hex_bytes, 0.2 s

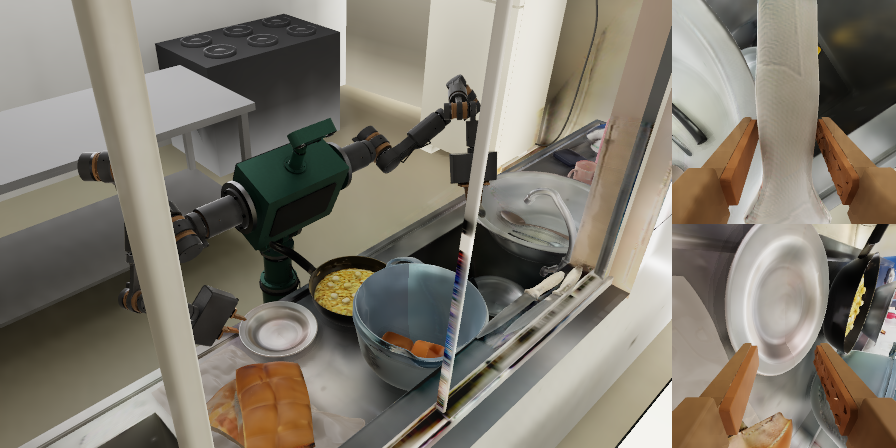R -255 1080 1118, 59 67 45, 52 -74 42, 30. L 433 986 1576, 6 92 -39, -99 0 -15, 31. Base. Head 0 50. Camera 1188, 0 56 83, 100 0 0

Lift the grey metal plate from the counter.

7E06517C18028018299C87AA5567B38E77FE5EFFFF800800800800800
